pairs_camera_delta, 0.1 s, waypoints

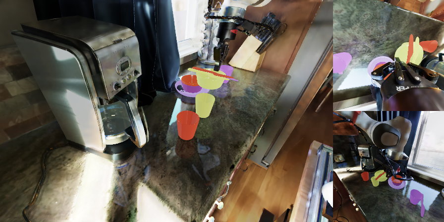R 216 -183 688, -15 90 41, -58 26 -77, 2. Camera 426, 0 -80 -60

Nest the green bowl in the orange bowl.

position x=+5 y=-33 z=+50 rotation rx=+0.6 ry=+18.1 rz=+13.3 grip=-2
